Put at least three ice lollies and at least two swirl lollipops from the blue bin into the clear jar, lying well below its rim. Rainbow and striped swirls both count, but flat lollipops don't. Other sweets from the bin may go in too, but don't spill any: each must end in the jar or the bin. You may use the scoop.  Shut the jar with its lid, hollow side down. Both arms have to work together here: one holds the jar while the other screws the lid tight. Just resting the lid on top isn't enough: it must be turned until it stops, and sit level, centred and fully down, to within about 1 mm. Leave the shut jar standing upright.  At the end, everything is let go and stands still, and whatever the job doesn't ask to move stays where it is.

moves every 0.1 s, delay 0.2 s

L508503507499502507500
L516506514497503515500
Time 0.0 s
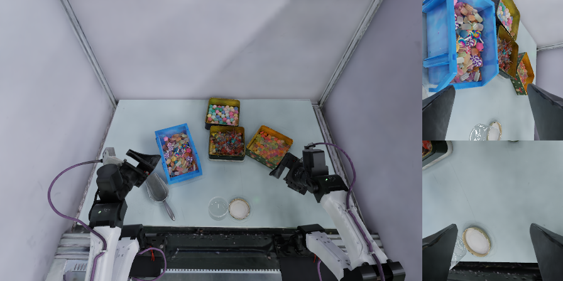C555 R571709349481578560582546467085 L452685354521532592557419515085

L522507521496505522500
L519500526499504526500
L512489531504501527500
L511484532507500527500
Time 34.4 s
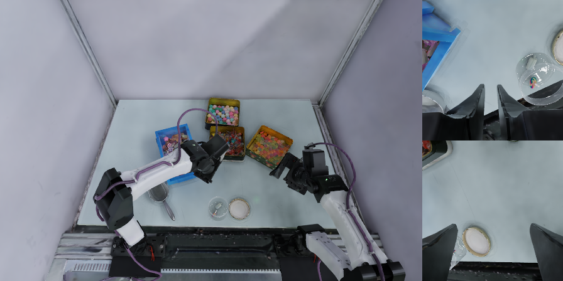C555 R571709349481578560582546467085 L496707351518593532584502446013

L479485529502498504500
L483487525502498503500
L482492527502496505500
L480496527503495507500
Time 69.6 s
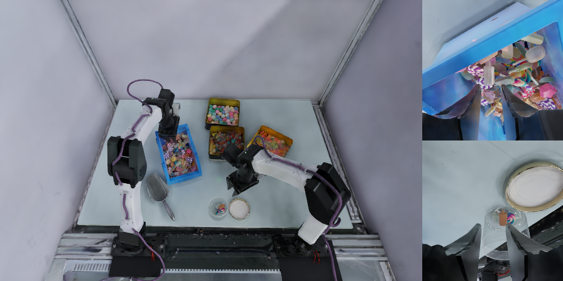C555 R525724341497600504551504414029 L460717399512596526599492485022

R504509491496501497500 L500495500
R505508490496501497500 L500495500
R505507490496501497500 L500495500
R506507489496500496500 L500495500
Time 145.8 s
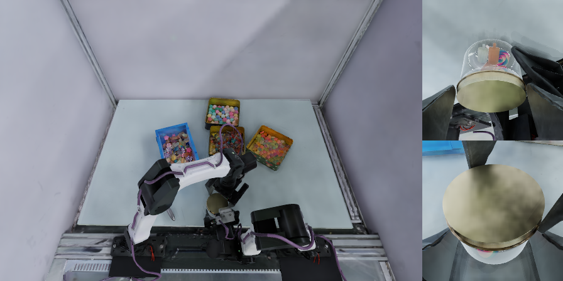C555 R510734330478510597598501522081 L511724332500600500578500438084

R501503499
R501503499
R501503499
R501503499
R501503499
R501503499
R501503499
R501503499
R501503499
R501503499
R501503499
R501503499 L500500500500500500514
R501503499
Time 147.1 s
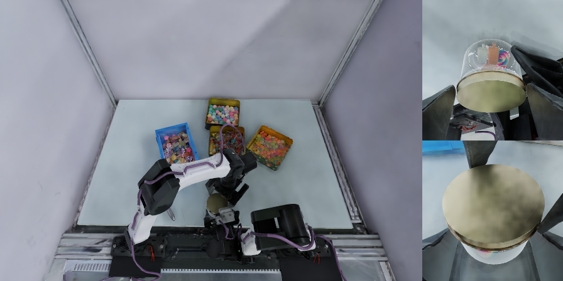C555 R510734330478510597598501522081 L511724332500600500577500437084

R501503499
R501503499
R501503499
R501503499
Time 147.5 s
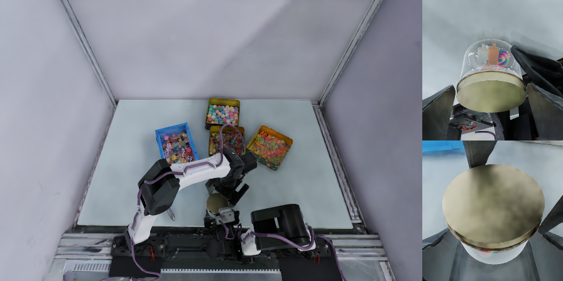C555 R510734330478510597598501522081 L511724332500600500577500437085

R501503499
R501503499
R501503499 L503499504
R501503499 L507498508500498499500
R501503499 L511497512500497498500
R501503499 L513496515501496497500
R501503499 L507486515501490497500
R501503499 L502478513500484498500
R501503499 L495478510499478499500
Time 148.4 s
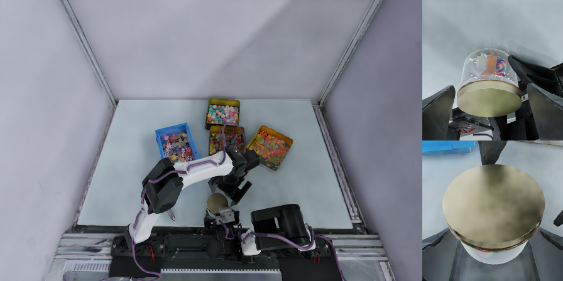C555 R510734330478510597598501522081 L515724335501600501579500438085

R501503499 L490482506498475500500
R501503499 L486490502498474501500
R501503499 L486491500498473500500
R501503499 L485491498498473500500
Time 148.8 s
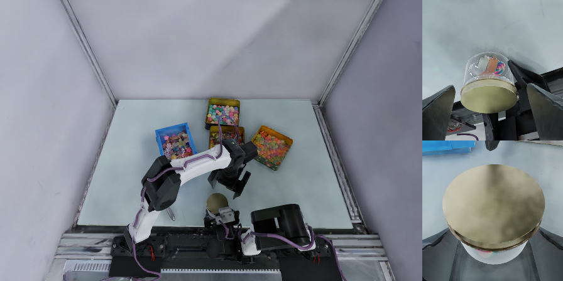C555 R510734330478510597598501522081 L516720340503600502589499454085

R501503499 L485489498499472499500
R501503499 L486487499500472498500
R501503499 L487487499501471497500
R501503499 L488489499501471497500
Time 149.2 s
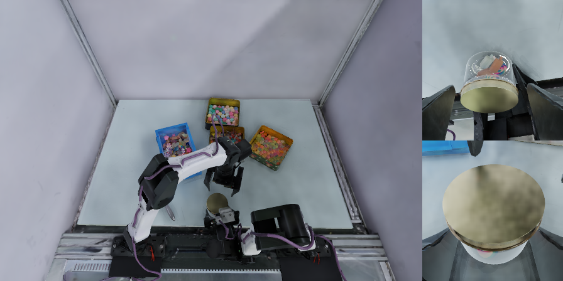C555 R510734330478510597598501522081 L512721340499600501598501481085

R501503499 L489490500501471497500
R501503499 L490491499501472497500
R501503499 L491493498501473497500
R501503499 L493493497501479497500
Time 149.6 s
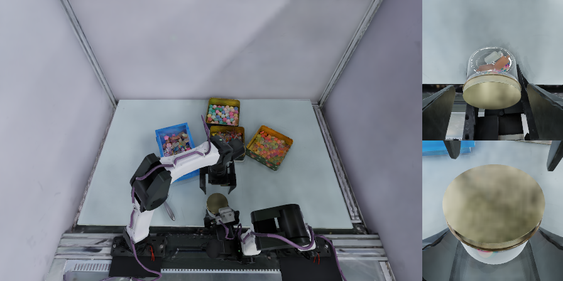C555 R510734330478510597598501522081 L509720339498600500600502505085

R501503499 L494493496502481496500
R501503499 L495494495502481496500
R501503499 L494495494501481497500
R501503499 L496493496501486497500
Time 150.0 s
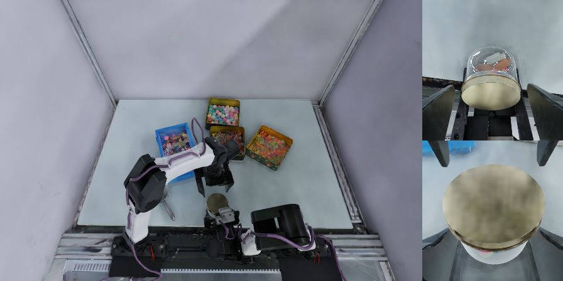C555 R510734330478510597598501522081 L507721338499600501596501527085

R501503499 L498493499501491497500
R501503499 L498493499501495497500
R501503499 L497493499501497497500
R501503499 L496493498501498498500
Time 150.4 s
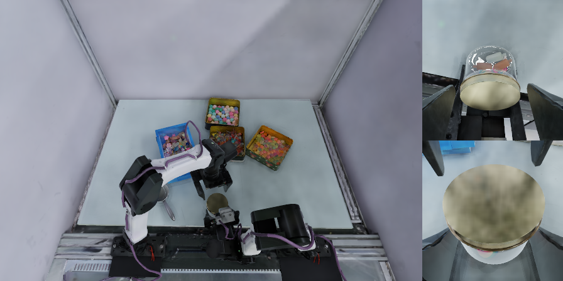C555 R510734330478510597598501522081 L507721338499600501593501536085

R501503499 L496492498
R501503499 L497493499
R501503499 L498495499
R501503499 L499500499
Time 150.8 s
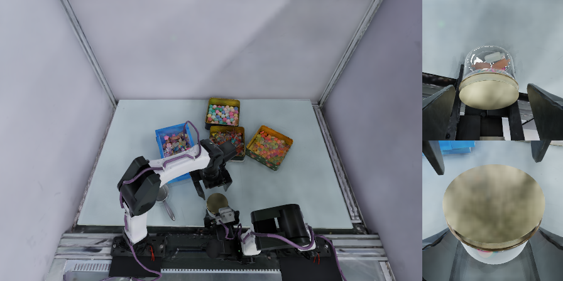C555 R510734330478510597598501522081 L507720338500600503592499538085

R501503499 L499502498
R501503499 L499502498
R501503499 L499502499
R501503499 L500502499
R501503499
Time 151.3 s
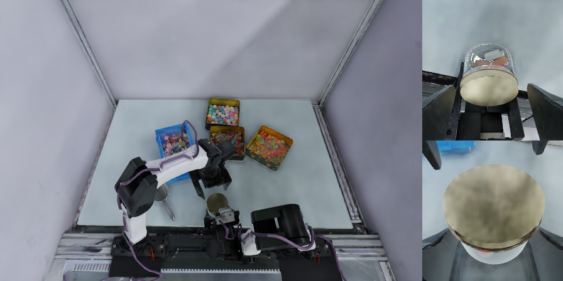C555 R510734330478510597598501522081 L507719338501600503592497539085

R501503499
R501503499
R501503499 L499507501
R501503499 L497513502498500502500
R501503499 L497518503498500502500
R501503499 L497520504498500502500
R501503499 L500517499
R501503499 L504512495
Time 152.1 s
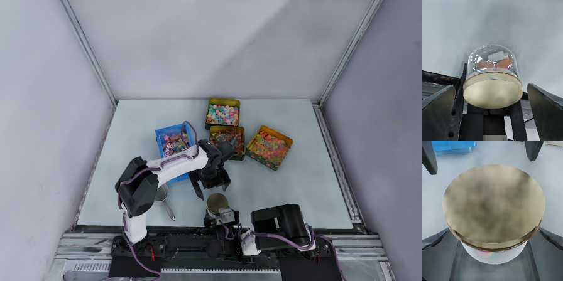C555 R510734330478510597598501522081 L505721337500600502592500539085

R501503499 L507507492
R501503499 L508505491
R501503499 L508504490
R501503499 L507504490
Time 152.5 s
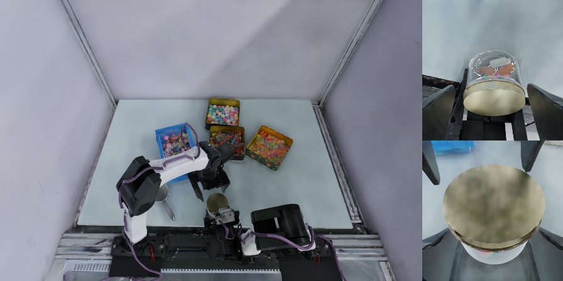C555 R510734330478510597598501522081 L506723337499600501592501540085

R501503499 L506503491
R501503499 L506502490
R501503499 L505501492
R501503499 L504500494
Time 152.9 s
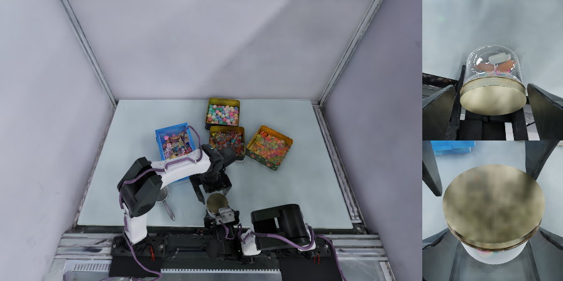C555 R510734330478510597598501522081 L507724334499600501592501540085

R501503499 L502499496
R501503499 L502499497
R501503499 L502499497
R501503499 L501499497
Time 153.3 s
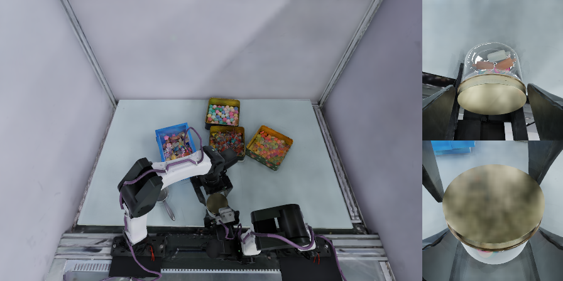C555 R510734330478510597598501522081 L508724333499600501592501540085

R501503499 L501499498
R501503499
R501503499
R501503499
R501503499
R501503499
R501503499 L500499500500501502480
R501503499 L500501499500501503480
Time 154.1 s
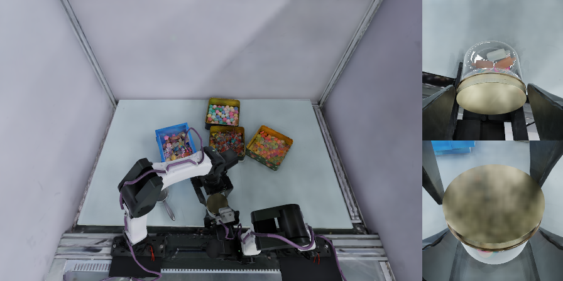C555 R510734330478510597598501522081 L508724333499600501592501540085

R501503499 L500502500500501503482
R501503499 L500502499499501503482
R501503499 L501503499499505503482
R501503499 L501503500499509503490
R501503499 L503504500499516503490
R501503499 L504506501499523503490
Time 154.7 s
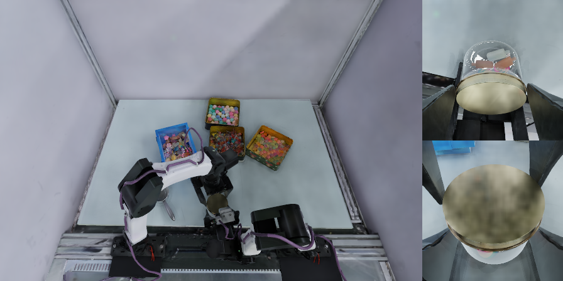C555 R510734330478510597598501522081 L508724333499600502592501539083

R501503499 L504508501498528503490
R501503499 L500500500500500500490
R498503497499498498490 L500500500500500500490
R496503496499497498490 L498500499
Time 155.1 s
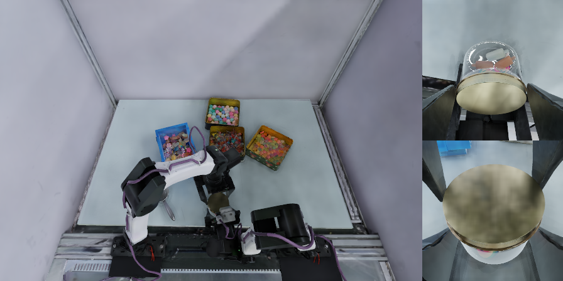C555 R511734331481509598598500519081 L510724334499600502595500531083

R497503496499497499490 L499500499
R497502497 L499501498
R497503497 L499500499499503501490
R497503497499498498490 L500502499499506501490
R497503496499498498490 L500504499499509501490
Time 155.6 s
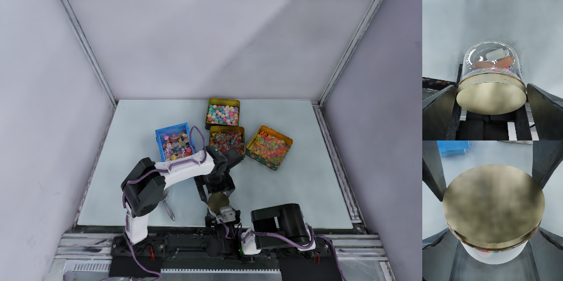C555 R511734331481509598598500519081 L510724334500600503595499531083

R497503497 L501505499499512501490
R497502497 L501507499499516501490
R497502497 L500500500500500500490
R497502498
R497503498
R497502497
R497502497 L500500500500501500514
R497503497
R497503497
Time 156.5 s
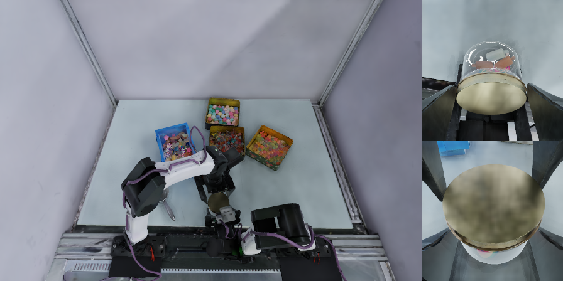C555 R511734331481509598598500519081 L510724334500600503595499531083

R497502498
R497502497
R497502497
R497502497
R497502498
R497502498
R497502497
R497502497499498499514 L500495500500503500500
R497502497499498499505 L501489500500505500500
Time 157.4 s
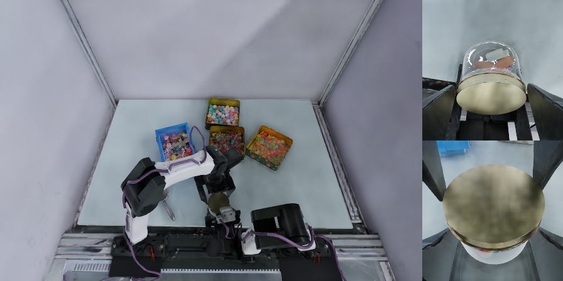C555 R511734331481509598598500519081 L510724334500600503595499531085

R497503497 L500475504502506497500
R497498499 L501461509504505493500
R498498499 L500450514506503489500
R498498499 L499444517508501487500
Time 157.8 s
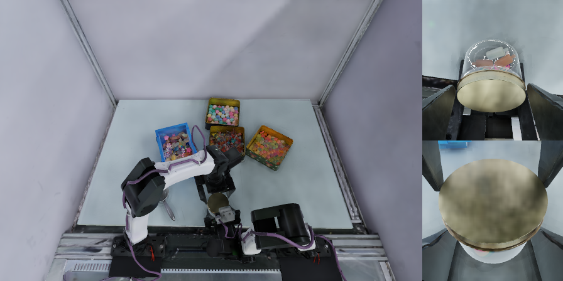C555 R511736331479511597598497522084 L509721334501600503597499525085

R498498499 L497447519508499487500
R498496493499500501500 L497465516505499491500
R498494487498499500500 L499481511502499495500
R500489480495496499500 L501493507
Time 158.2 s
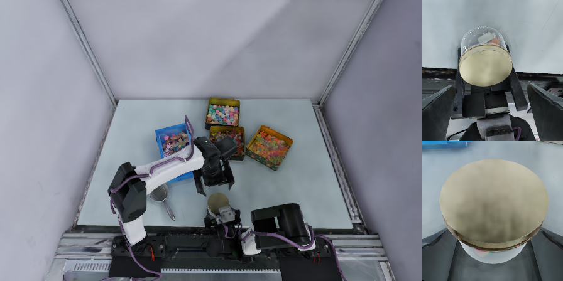C555 R511736331479511597598498522084 L509706337514599510596484522085

R502485474492493497500 L502496507
R507477475489490497500 L503496508
R508471480488490499500 L503496509501497498500
R508468485489491501500 L503497508501497499500
